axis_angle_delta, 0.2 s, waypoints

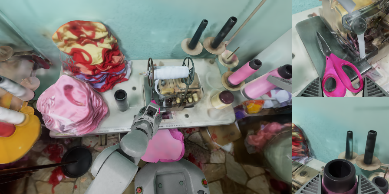R 587 -236 408, 78 43 -45, 48 -88 -2, 59. L 562 164 128, 53 -34 -78, -51 -86 2, 68. Camera 382 268 771, 37 -11 -92, -9 -99 8

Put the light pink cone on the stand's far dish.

right position: 1.0 -1.2 3.3; rotation: -0.75 -0.22 -0.63 1.3; gripper: 1.8
left position: 2.2 0.9 0.1; rotation: 0.21 -0.69 -0.69 1.3; gripper: 2.8
